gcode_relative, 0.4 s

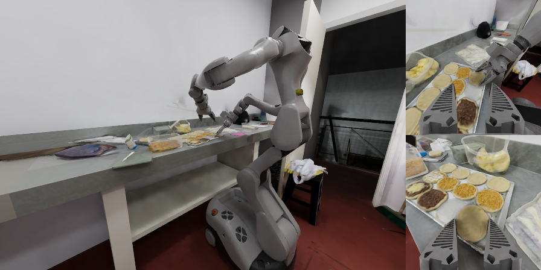R 487 31 20, 46 41 -78, 67 -74 1, 93. L 448 166 163, 41 -65 -64, -85 -53 1, 104. Camera -410 910 300, 76 -61 -22, -63 -78 0

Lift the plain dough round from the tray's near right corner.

T1 G91 G1 X0.0 Y0.0 Z2.8 A0.0 B0.0 C0.0 S91.5
T2 G91 G1 X0.0 Y0.0 Z0.0 A0.0 B0.0 C0.0 S105.9
